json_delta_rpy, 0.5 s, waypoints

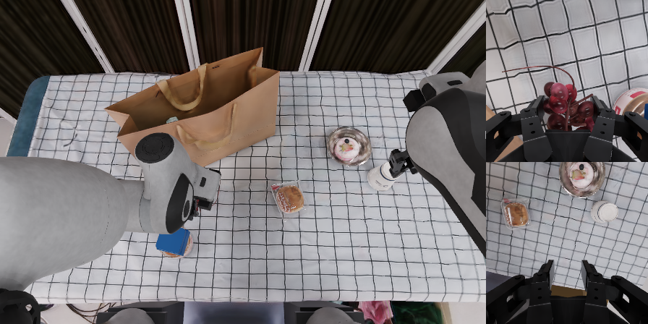R 338 -356 311, -5 2 -100, 20 -98 -3, 34. L 337 92 59, -5 -10 -99, -97 25 2, 54. Camera 131 -28 860, 37 -1 -93, -1 -100 0

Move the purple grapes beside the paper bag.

{"right": {"position": {"x": 0.1, "y": -0.1, "z": -0.1}}, "left": {"position": {"x": 18.6, "y": -1.4, "z": -13.4}, "rotation": {"roll": 0.8, "pitch": -1.4, "yaw": 11.1}, "grip": 0.16}}
